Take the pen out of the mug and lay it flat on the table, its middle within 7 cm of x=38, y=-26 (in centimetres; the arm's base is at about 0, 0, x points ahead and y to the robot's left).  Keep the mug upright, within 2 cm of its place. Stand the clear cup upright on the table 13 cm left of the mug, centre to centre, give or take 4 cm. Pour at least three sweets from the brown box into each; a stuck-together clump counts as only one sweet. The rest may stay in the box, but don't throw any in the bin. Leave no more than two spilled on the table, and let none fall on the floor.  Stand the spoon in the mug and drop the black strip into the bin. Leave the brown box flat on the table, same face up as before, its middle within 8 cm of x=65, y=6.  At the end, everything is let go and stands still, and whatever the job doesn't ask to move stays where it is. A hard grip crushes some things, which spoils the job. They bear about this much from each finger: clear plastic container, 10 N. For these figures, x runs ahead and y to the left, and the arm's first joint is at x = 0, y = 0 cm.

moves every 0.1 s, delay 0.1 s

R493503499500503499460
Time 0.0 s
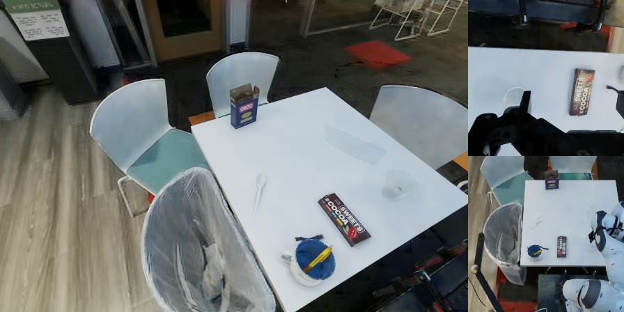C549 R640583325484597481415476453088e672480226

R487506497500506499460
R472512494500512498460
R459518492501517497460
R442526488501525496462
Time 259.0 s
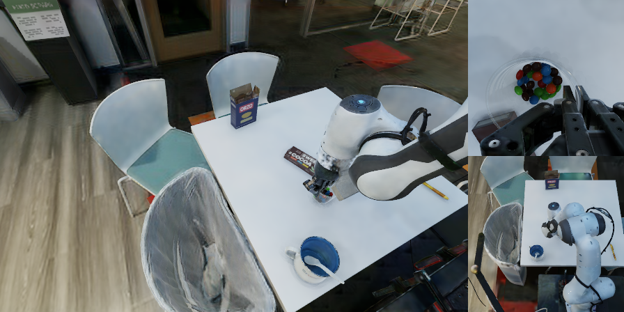C549 R566653347505600501410505457008e619500294

R501495500496499510500
R501495500496499510500
R501494501496499510500
R501494501497499510500
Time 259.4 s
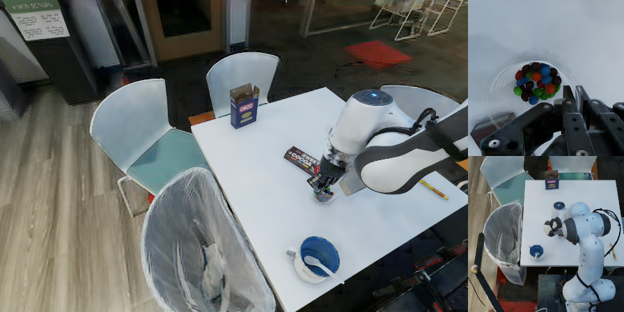C549 R567651347497600497410496457008e624499297

R500495501498499508500
R499497500499499506500
R498498499500499504500
R497498499500500503500
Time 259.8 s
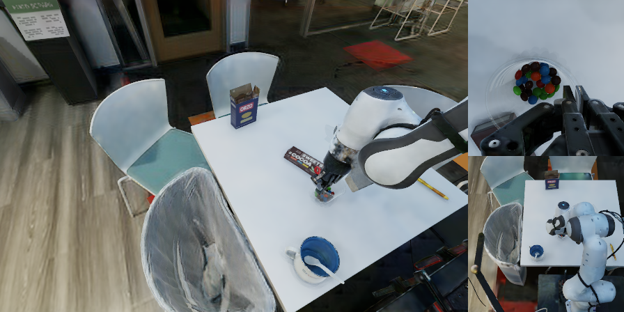C549 R567651347493600495410492456008e628499298

R497498499500500503500
R498498500
hold
hold
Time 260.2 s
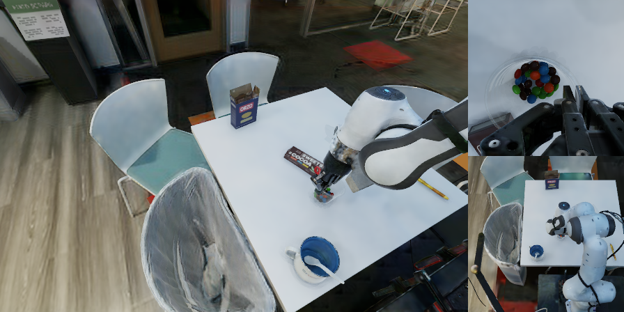C549 R566650347491599495411489456008e628499298

hold
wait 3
R500500501499500501500
R502499501499500503500
R503498502498500504500
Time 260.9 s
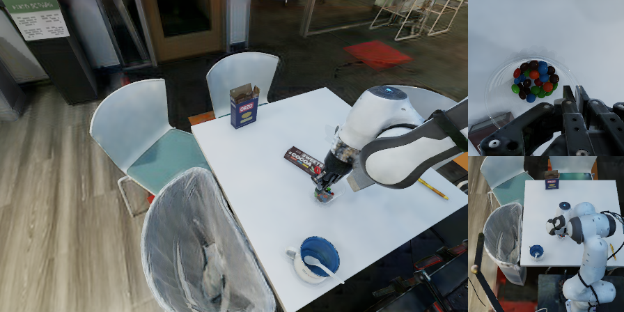C549 R567650347490599494411488456008e629498299

R504498502498500505500
R504498502497500505500
R503498502497500505500
R503498502497500505500
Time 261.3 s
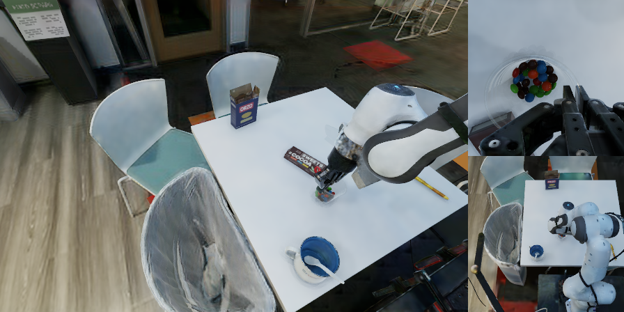C549 R568649348485598492411483457008e633498300

R502499501497500505500
R502499501497500506500
R502500501497500507500
R502500502496500508500
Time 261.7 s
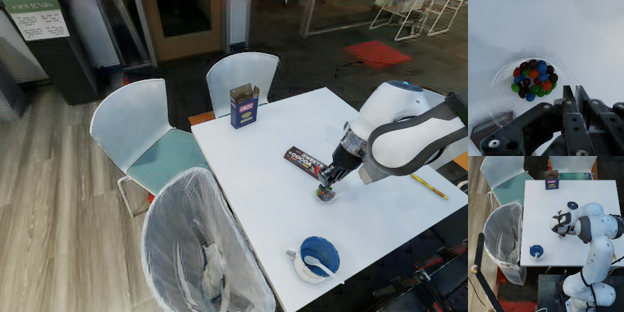C549 R569647348480597490412478457008e637498302

R502501503496500508500
R502502503496500508500
R501503503496500508500
R500503503495500509500
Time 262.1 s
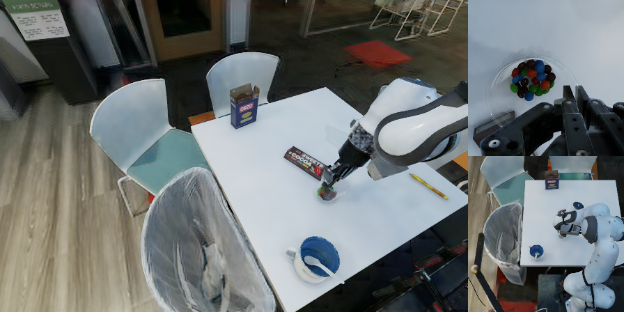C549 R571646349473595487414470458008e644498303

R500503503495500509500
R500503503495500509500
R500503503494500509500
R500502502494500510500
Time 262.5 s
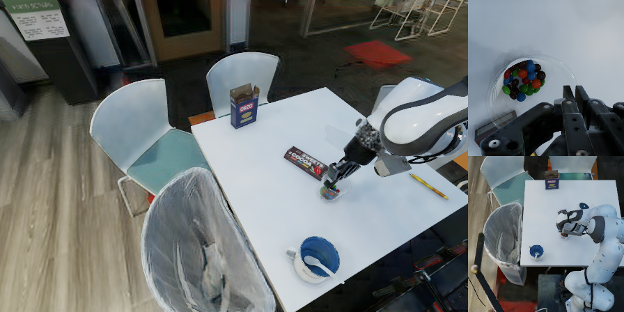C549 R573645350465592484417461459008e652500306

R500501502493500510500
R500501502493500510500
R500501503493499510500
R499501503493499510500
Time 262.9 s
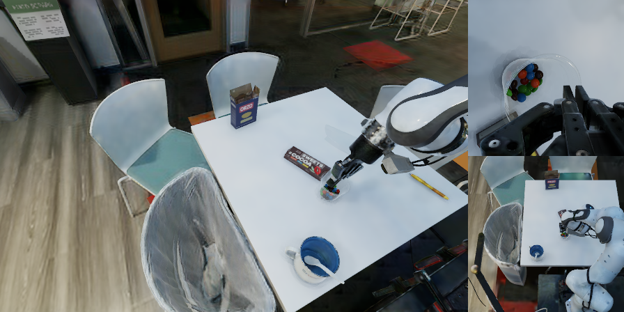C549 R575645350458589481420454461008e658502308

R498500504493499511500
R498500506493500511500
R498500508493500511500
R497500508493500511500
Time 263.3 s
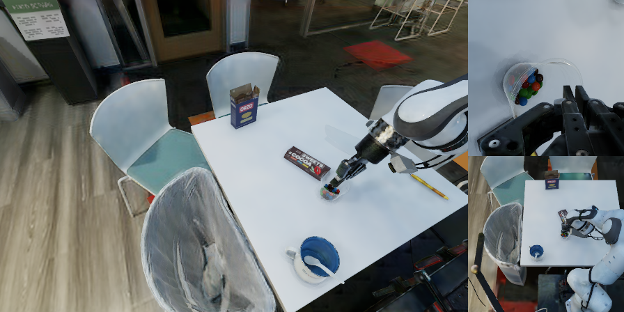C549 R577644350450584476425445463008e667506310

R497500509493500512500
R497500509493500512500
R497500509493500512500
R496500508494500509500
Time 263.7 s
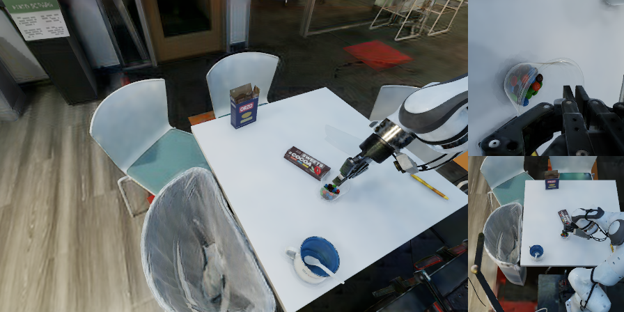C549 R579644351443578473430437465008e673509311

R494500507495500507500
R492500506496500504500
R491500505497500503500
R492500505498500502500
